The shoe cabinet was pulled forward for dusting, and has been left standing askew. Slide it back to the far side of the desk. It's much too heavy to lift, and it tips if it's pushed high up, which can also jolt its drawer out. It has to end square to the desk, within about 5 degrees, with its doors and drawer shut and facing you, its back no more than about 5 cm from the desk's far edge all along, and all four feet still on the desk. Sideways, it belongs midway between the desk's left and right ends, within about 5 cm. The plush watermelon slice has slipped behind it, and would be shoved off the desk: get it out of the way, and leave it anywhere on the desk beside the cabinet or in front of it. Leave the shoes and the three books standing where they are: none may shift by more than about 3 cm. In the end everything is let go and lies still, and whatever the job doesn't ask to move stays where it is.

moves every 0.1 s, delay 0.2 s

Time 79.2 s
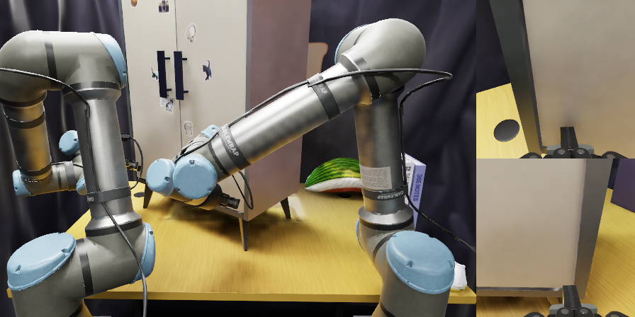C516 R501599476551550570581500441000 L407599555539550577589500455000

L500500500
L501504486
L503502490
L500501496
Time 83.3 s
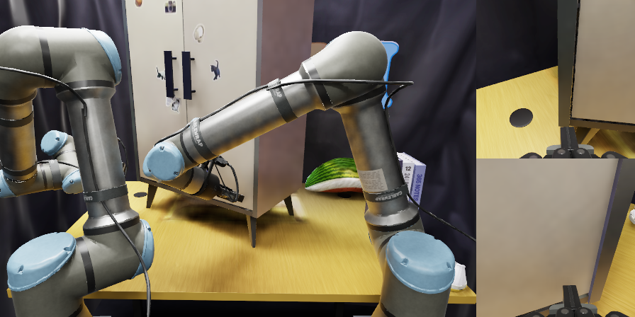C516 R506601489569549553561500421000 L397598549539550577589500455000

R500500500500500500500
R500500500
hold
R495500499
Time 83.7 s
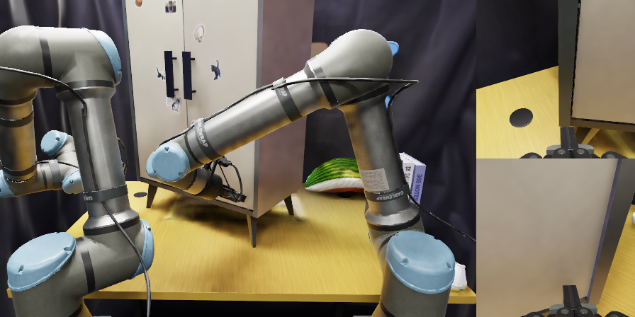C516 R507601488568550554562500422000 L397598549539550577589500455000

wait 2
R501500501500502500500
R501501501500503501500
R510498504500501501500
R519495506500497500500
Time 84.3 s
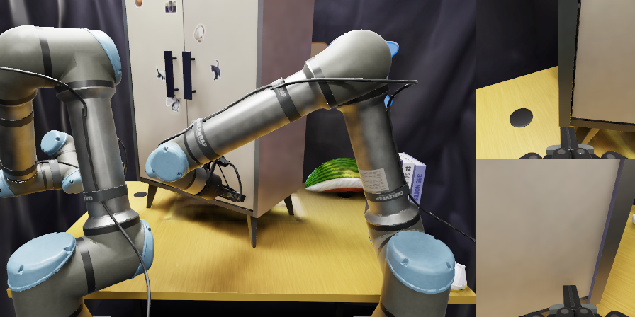C516 R506601488568550553562500421000 L397598549539550577589500455000

R526491508500495500500
R500500500500500500500
R500500500
hold
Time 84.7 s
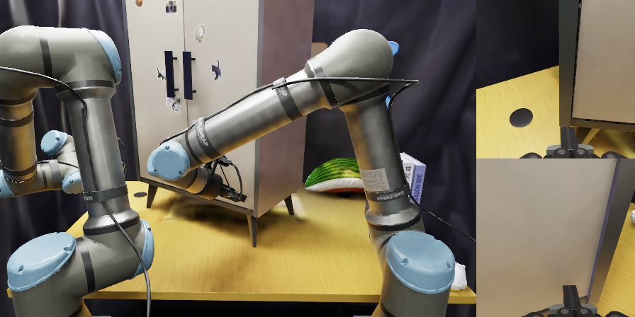C516 R507601488568551553561500421000 L397598549539550577589500455000

R495501499
hold
hold
R500500501500501499500
